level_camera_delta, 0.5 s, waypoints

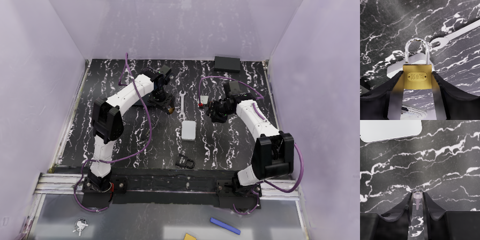R 156 822 429, -53 83 18, 22 -7 97, 14. L -57 828 486, 9 99 5, 54 -10 84, 36. Camera 929, 0 89 46, 100 0 0

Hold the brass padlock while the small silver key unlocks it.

R552555493486500458486 L495530519527506542464
